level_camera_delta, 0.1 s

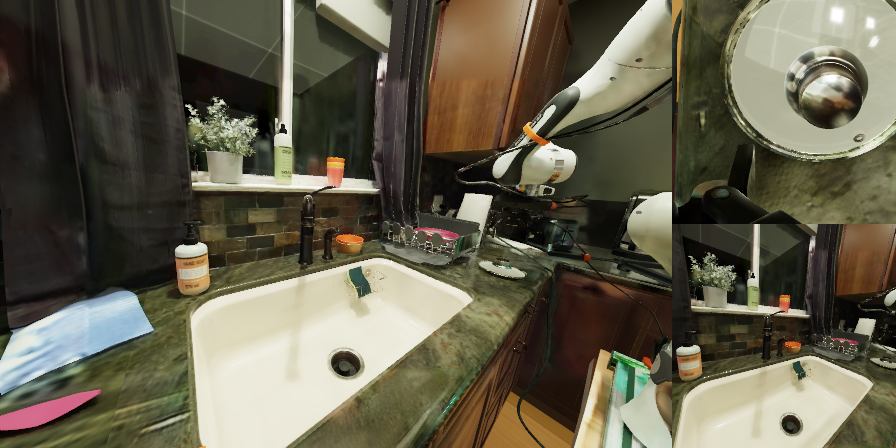R 652 173 720, 12 99 12, -73 0 69, 88. Camera 305, 1 21 98, 100 -6 0

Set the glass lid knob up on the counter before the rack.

R498499501500499501499
